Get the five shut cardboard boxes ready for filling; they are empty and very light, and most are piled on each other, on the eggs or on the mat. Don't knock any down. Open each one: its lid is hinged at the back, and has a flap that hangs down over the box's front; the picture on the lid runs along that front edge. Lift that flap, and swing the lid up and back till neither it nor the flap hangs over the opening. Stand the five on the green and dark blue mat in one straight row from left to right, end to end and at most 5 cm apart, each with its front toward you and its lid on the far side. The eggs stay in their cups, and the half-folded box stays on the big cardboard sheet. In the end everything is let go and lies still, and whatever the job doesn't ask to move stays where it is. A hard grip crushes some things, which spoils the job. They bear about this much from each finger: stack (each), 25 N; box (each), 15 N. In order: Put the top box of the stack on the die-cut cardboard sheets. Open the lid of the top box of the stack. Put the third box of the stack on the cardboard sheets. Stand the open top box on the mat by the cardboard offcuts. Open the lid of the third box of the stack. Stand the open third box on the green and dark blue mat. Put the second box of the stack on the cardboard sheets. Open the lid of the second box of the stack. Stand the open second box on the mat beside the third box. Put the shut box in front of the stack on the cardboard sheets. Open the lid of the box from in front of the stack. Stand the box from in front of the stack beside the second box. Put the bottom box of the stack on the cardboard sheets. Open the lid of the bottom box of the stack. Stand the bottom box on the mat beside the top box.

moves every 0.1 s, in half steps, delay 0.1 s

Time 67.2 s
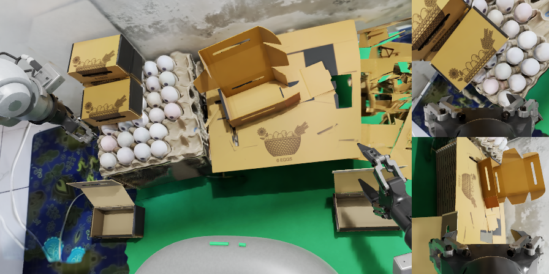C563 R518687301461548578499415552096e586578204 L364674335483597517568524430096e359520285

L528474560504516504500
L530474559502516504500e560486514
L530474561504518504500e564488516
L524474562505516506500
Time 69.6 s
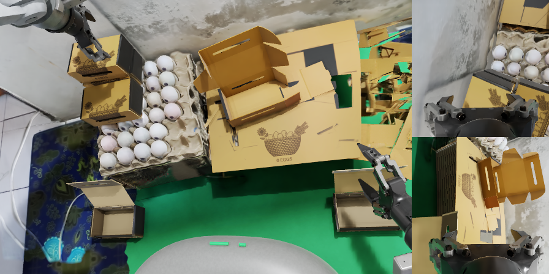C563 R518687301461548578499415552096e586578204 L384655381488593535529537412096e378520292

hold
hold
L516514502
L531528505500504500500
L534538503
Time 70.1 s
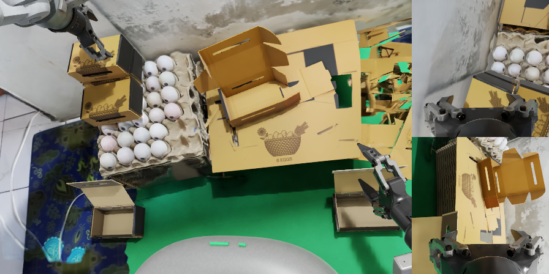C563 R518687301461548578499415552096e586578204 L385657382488593535528537412096e379522293

L527538505
L517540504e496534519
L508540503e488536517
L502538502
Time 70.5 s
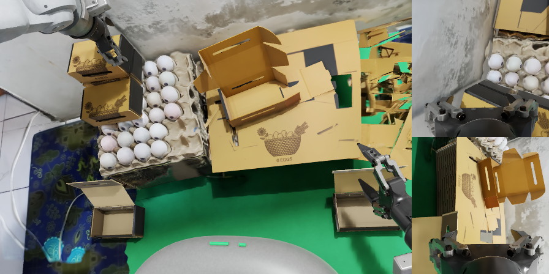C563 R518687301461548578499415552096e586578204 L390665382488593536527537411096e380528297

L502534502
L500528502
L500524500
L501510494490500497500
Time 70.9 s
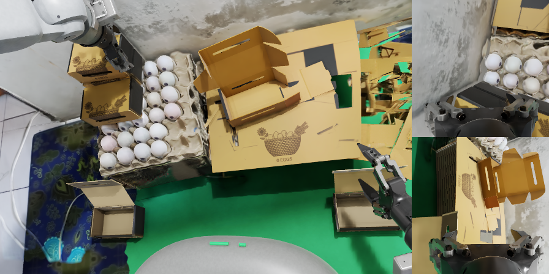C563 R518687301461548578499415552096e586578204 L390672382488593535527537411096e380533300

L503500488481498494500
L495486492477504492500
L490486485473510493500e484512502
L481484488477518494500e480514502
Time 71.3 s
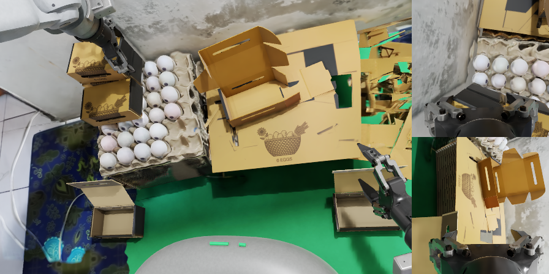C563 R518687301461548578499415552096e586578204 L391672378494598520526521406096e380534300

L485486489479526494500
L481490490482528498500
L481492494486524497500
L485494495490518499500e484516504
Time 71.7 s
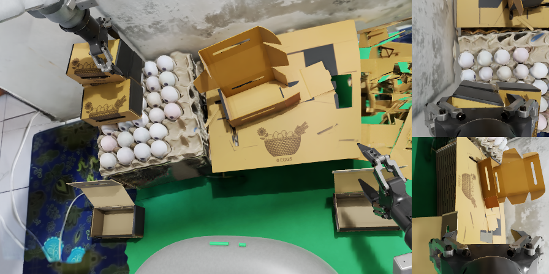C563 R518687301461548578499415552096e586578204 L389670375500600505507505400096e377537301

L486496497494516497500e476514500
L494496497495518492500
L490496497495518492500
L494498497498510496500
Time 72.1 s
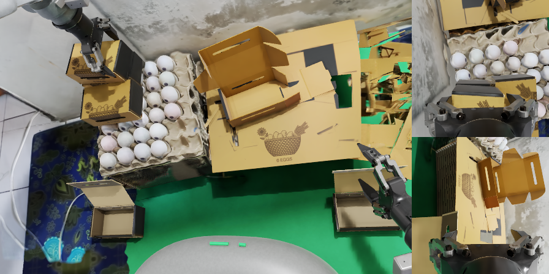C563 R518687301461548578499415552096e586578204 L386669374504600500493500400096e374540301

L492500499499512494500
L491500495499520488500
L488500497499510492500
L494500501
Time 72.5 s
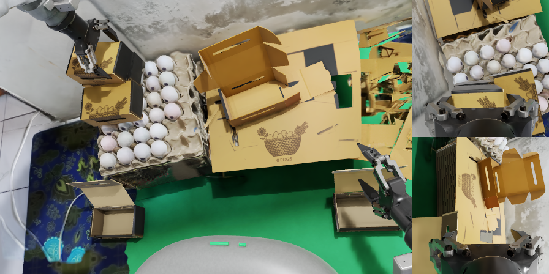C563 R518687301461548578499415552096e586578204 L385669373509600498482500402096e371541301

hold
hold
hold
L500508502497500488500
L498516504496498476500
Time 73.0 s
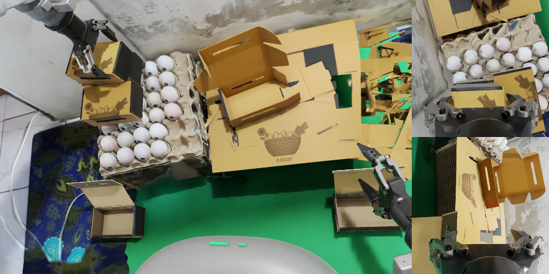C563 R518687301461548578499415552096e586578204 L385669373512599498482500402096e370542301

L484520506498496478495
L488518505498498480495
L496510504499498488494
L494504505500498498494
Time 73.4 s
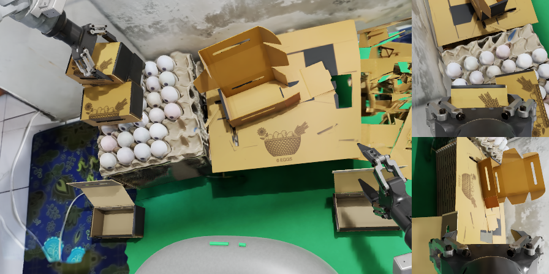C563 R518687301461548578499415552096e586578204 L384673373526596495483500402092e364550301

L502496504500500500494
L502498502500500500494
L500498500500500500494
L500498500500500500495
